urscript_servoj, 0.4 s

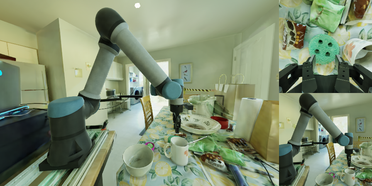R joints -180 -65 115 -140 -90 16, 534 134 114, 0 -1 -100, -27 -96 1, 42. Camera 283 -378 388, 5 99 -9, 100 -6 -3
servoj([-3.1389, -1.1363, 2.0000, -2.4362, -1.5788, 0.2794])
rq_move(128)

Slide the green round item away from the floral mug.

servoj([-3.1322, -1.1290, 1.9967, -2.4371, -1.5748, 0.2755])
rq_move(129)
